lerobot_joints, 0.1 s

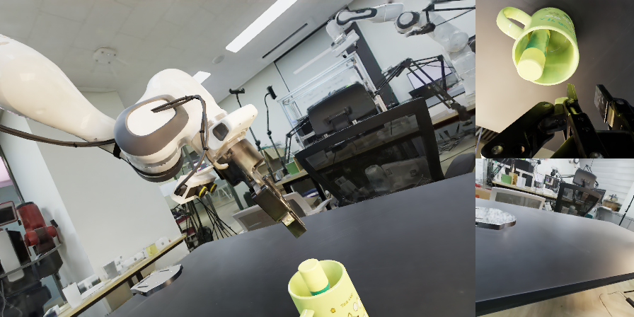R joints 26 23 -53 -130 13 155 28, 511 -296 159, 9 -26 -96, 88 47 -5, 26. Camera 177 -497 281, 80 59 5, 55 -71 -44
{"j1.pos": 26.1, "j2.pos": 22.6, "j3.pos": -52.6, "j4.pos": -129.9, "j5.pos": 12.6, "j6.pos": 154.9, "j7.pos": 27.9, "grip.pos": 30}

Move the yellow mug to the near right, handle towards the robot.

{"j1.pos": 32.6, "j2.pos": 16.4, "j3.pos": -58.9, "j4.pos": -133.2, "j5.pos": 6.7, "j6.pos": 152.3, "j7.pos": 31.1, "grip.pos": 29}
